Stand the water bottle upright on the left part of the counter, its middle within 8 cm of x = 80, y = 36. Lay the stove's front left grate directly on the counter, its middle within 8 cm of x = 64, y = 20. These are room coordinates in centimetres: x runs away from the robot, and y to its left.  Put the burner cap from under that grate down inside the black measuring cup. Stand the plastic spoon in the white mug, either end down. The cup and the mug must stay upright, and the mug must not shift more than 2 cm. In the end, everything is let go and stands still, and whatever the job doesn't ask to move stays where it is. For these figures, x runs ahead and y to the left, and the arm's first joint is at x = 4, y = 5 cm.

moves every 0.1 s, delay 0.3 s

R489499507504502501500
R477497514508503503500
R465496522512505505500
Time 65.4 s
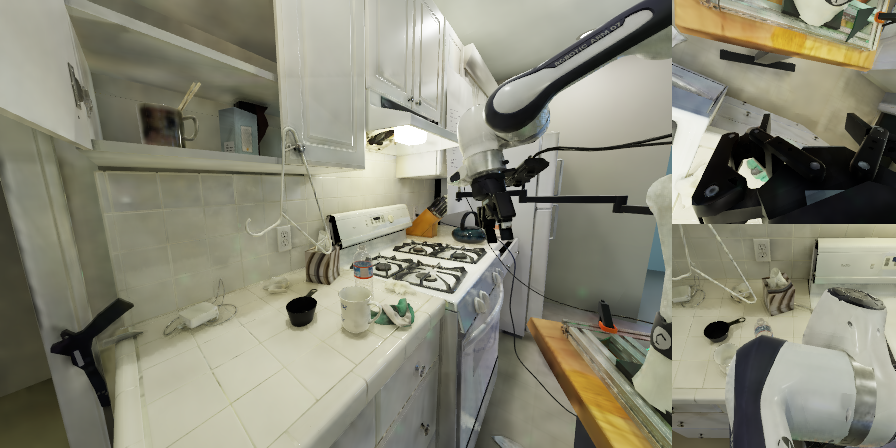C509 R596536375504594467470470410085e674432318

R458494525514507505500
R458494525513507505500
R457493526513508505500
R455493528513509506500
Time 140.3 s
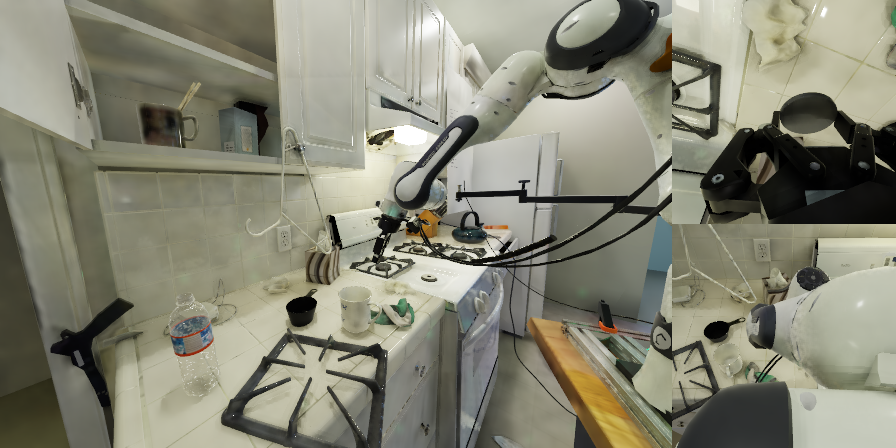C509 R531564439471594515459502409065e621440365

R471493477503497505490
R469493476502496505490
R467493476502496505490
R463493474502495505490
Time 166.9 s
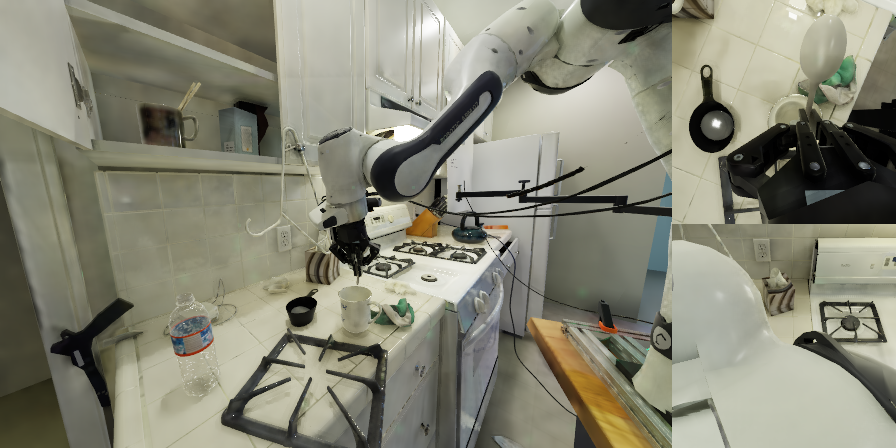C509 R512555388514593535593499464006e608439352

R502501501
R502500501
R502500501
hold
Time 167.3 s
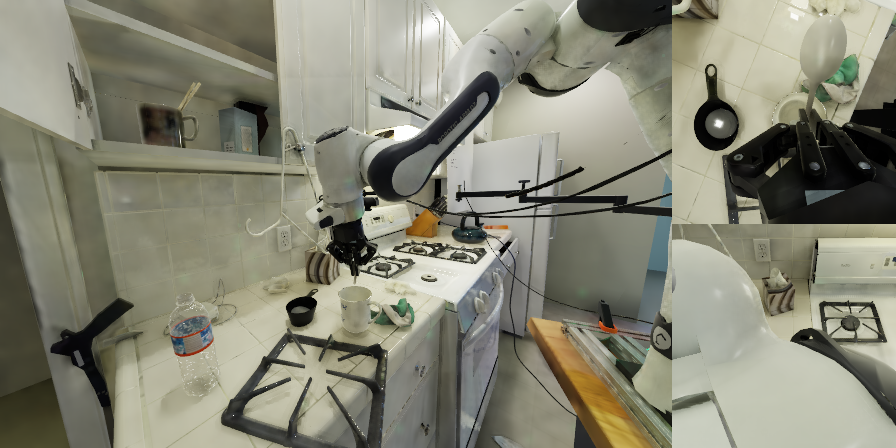C509 R511556388514593535593499464006e608439353

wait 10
R500509498
R499518496
R498527494
R494534492
R491536492499500503495
R490535492498500503495
R490526494498500503495
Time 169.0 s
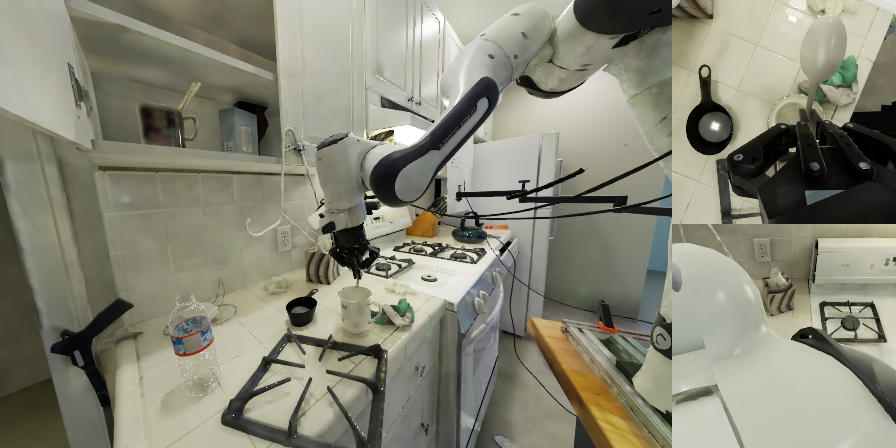C509 R513560388516592536593498464005e606441354

R491522495
R490519495
R490516495
R491515495
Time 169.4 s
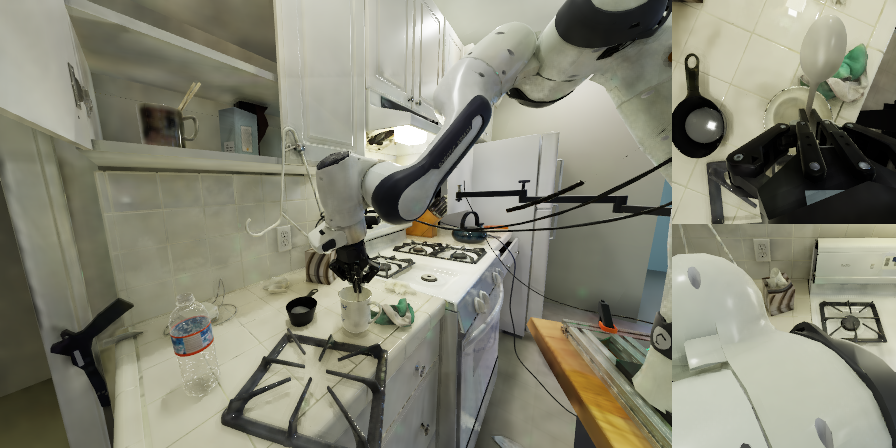C509 R513568387515592535593498464005e604443356

R491515496
R491514497
R491515497
R491515496
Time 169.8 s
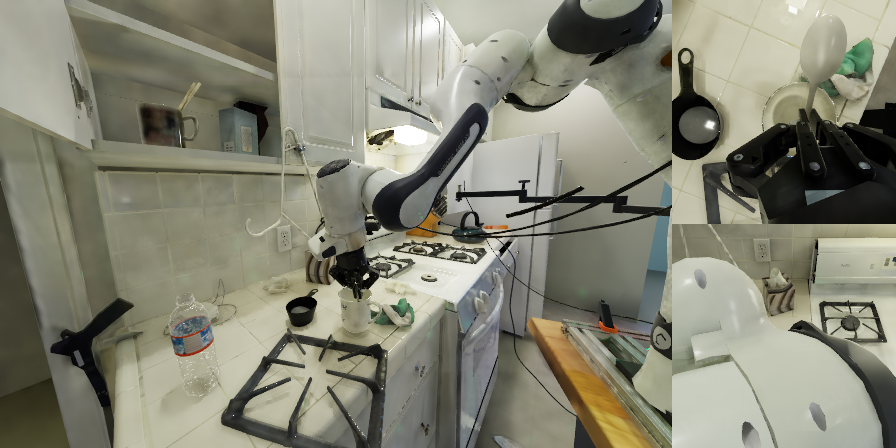C509 R512571387515592535593498464005e602445357

R490514496
R490511496
R490508497
R490506497
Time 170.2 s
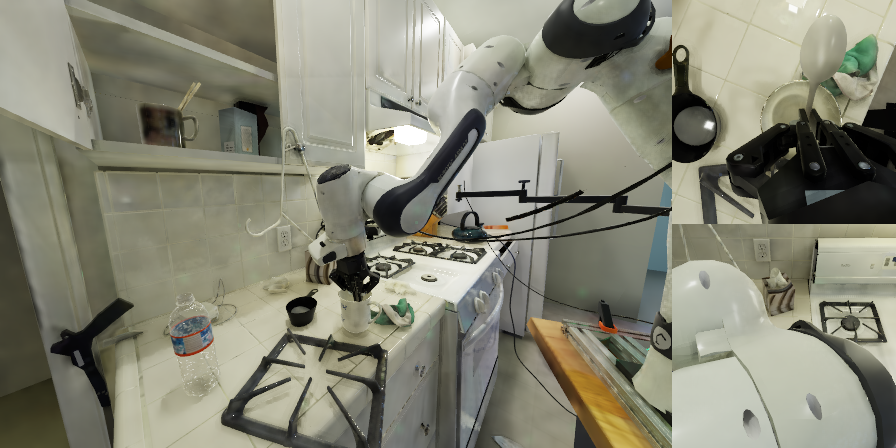C509 R513574387515592535593498464005e601446358

R490505497
R491504498
R493503499
R496502500
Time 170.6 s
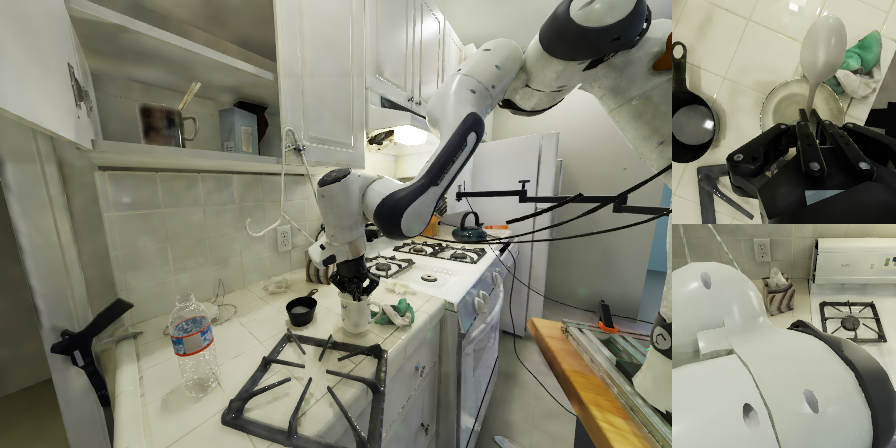C509 R512575386514593535593499464005e601446358

R498501500
hold
hold
hold
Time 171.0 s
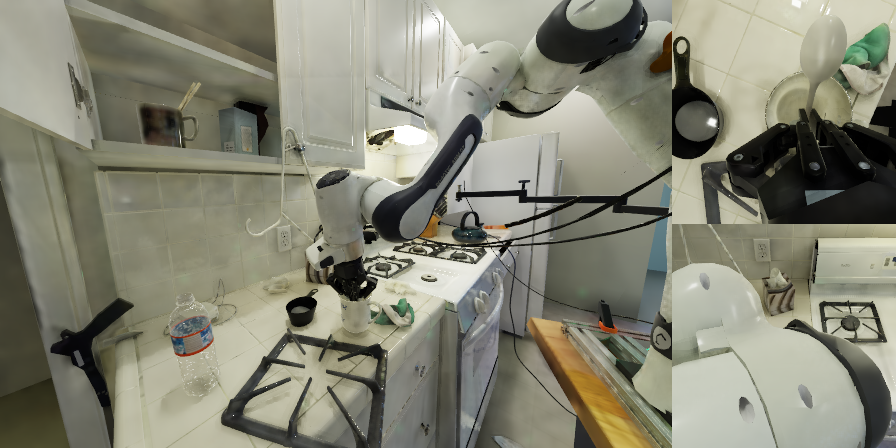C509 R510576386513593534593500464005e600447358

hold
R501499500500500500514
R501498500500500500508
R501497500500500500507
R500497499
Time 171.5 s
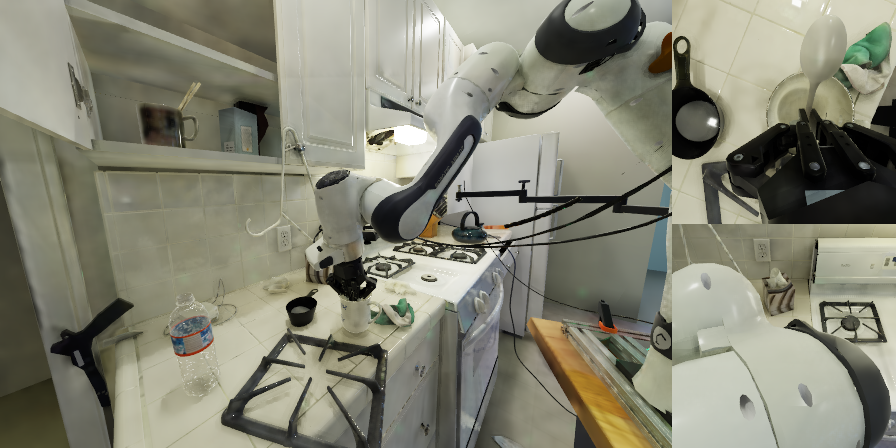C509 R510576386513593534593500464006e600447359

R499486496
R498476493
R499463489
R501452485
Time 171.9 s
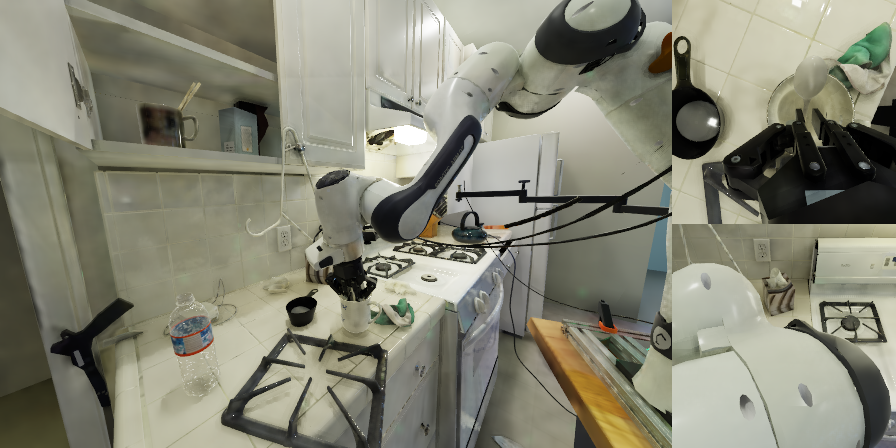C509 R510576386513593534593500464013e600447358

R510444481
R518440480500499497500
R531441479500499496500
R544443478500499496500
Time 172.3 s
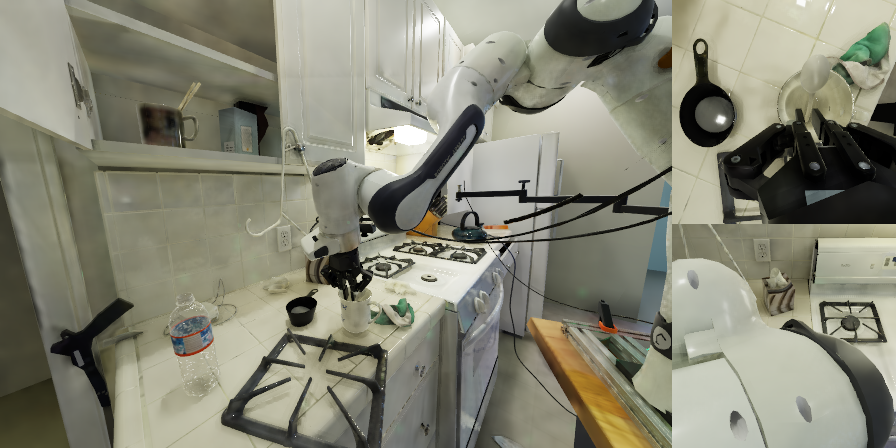C509 R506567383510593535593503464013e602444355

R551451480500499495500
R554457482500500495500
R546471488500500496500
R536483492500500496500
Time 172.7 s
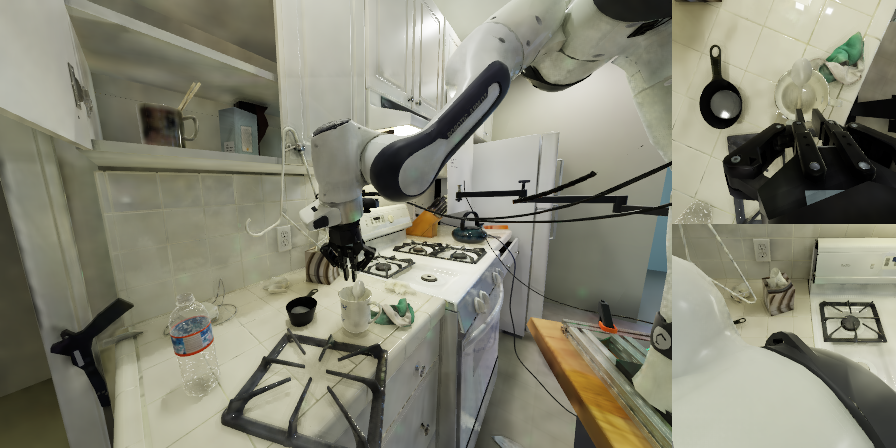C509 R509552378510593535593504464013e609437347

R527493495499499496500
R521499496498499496500
R518501497498499496500
R516500497498500497500
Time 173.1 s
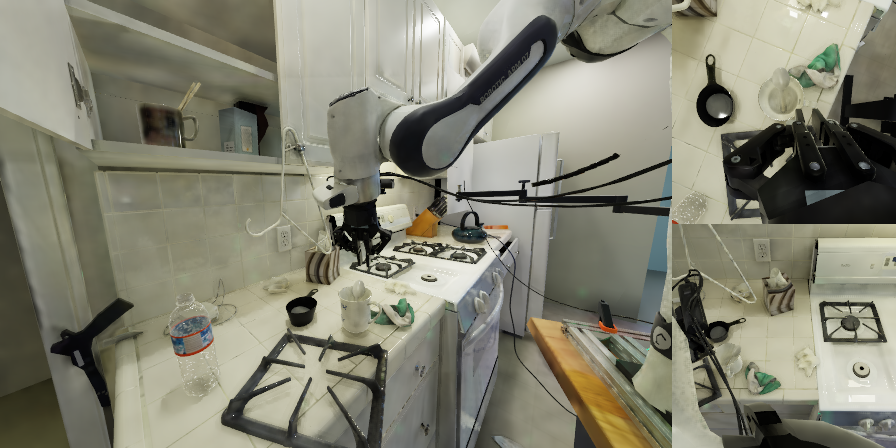C509 R516544376510593536593504464013e617432339

R513498497
R509497497
R506496498
R503497499
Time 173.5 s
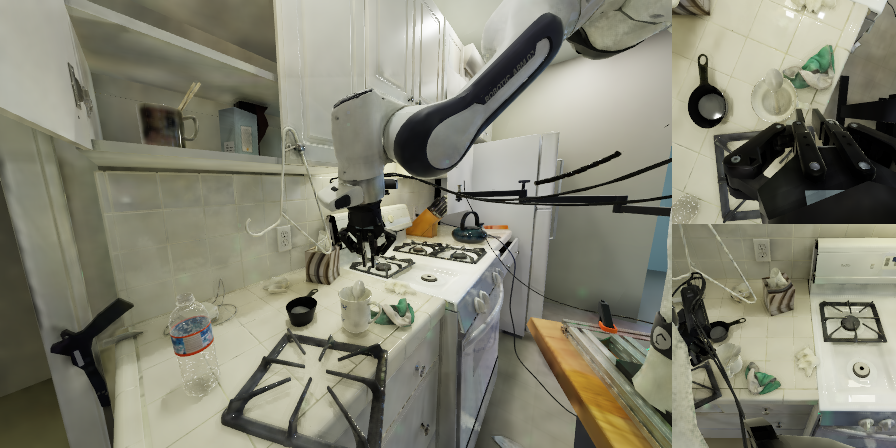C509 R519545375512593534593501464013e618431338

hold
hold
R498502501
R498502501
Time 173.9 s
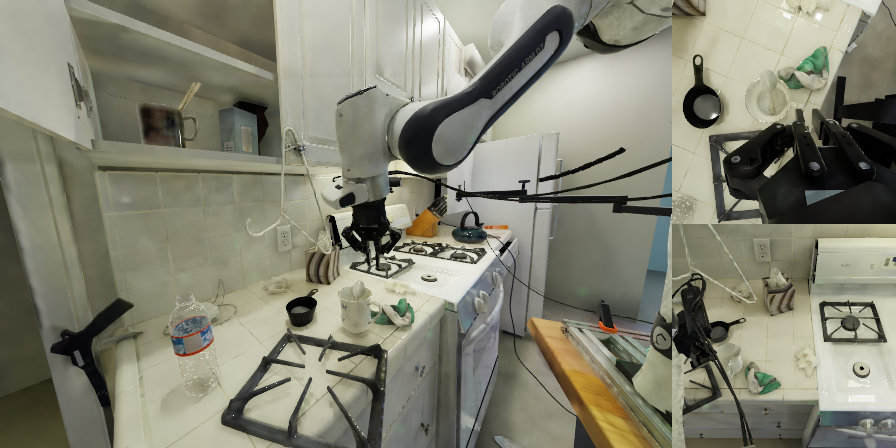C509 R521544374513593535593501464013e619430336

R498502500
R498502500
R498502500
R498502500
R498502500
R498502500
R498502500
R498501500
R498501500
R498500501
R497499501
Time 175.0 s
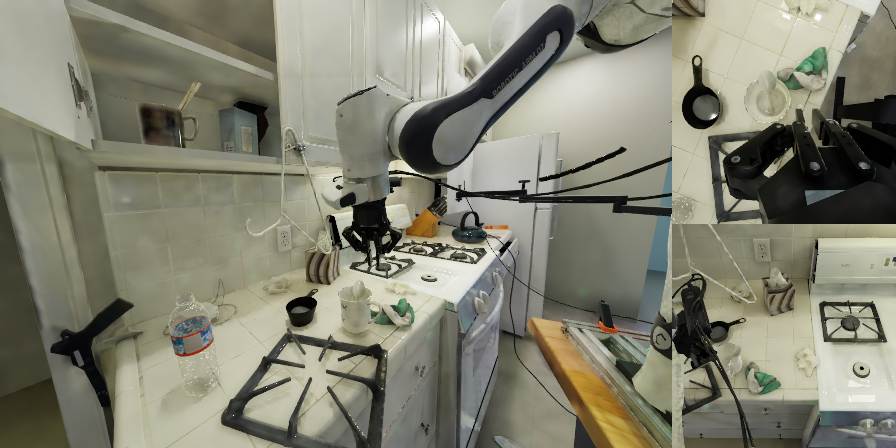C509 R521544375513593535593500464013e619430336

R497499501
R497499501
hold
hold
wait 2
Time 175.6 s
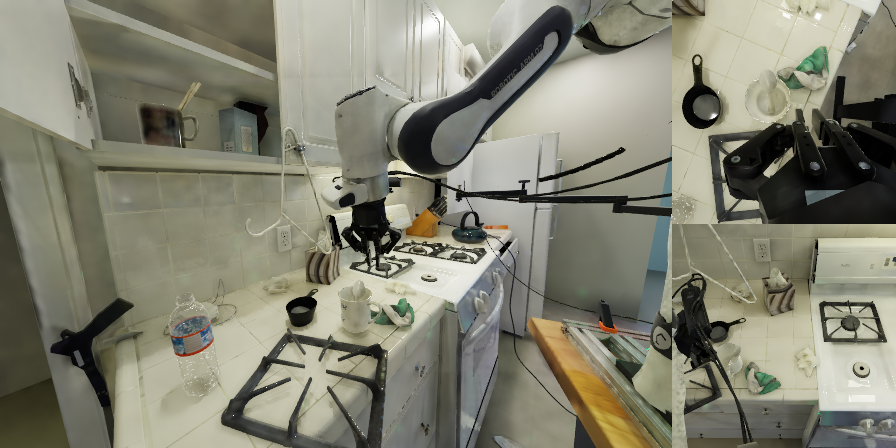C509 R521544375513593535593500464013e619430337

hold
hold
hold
hold
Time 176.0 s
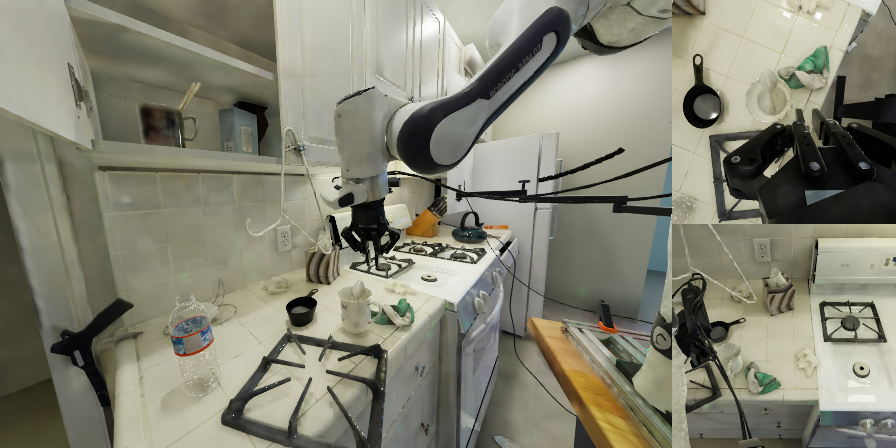C509 R520544375513593534593500464013e619431337

hold
hold
hold
hold
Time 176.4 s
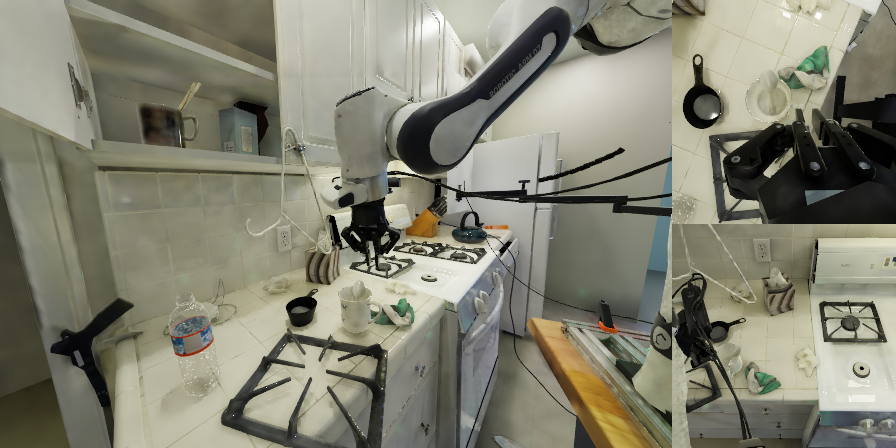C509 R521544375513593534593500464013e619431337

hold
hold
hold
hold
